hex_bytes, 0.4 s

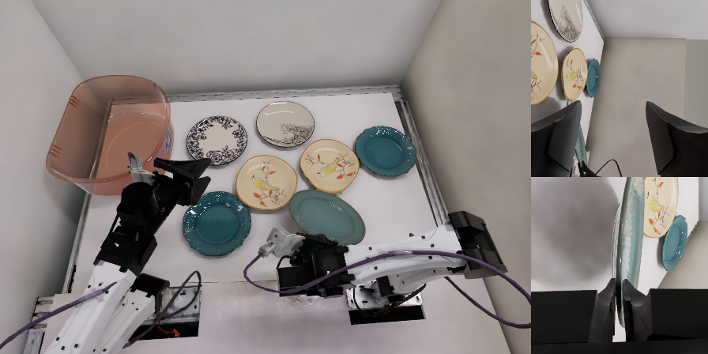R 141 785 258, -8 63 77, 34 -71 61, 5. L -147 657 383, 37 21 91, 16 -97 16, 65. Camera 940, 0 87 49, 100 0 0

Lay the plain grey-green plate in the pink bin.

96F9319867CAB345B9FFF8037FB7FD8018017F8438
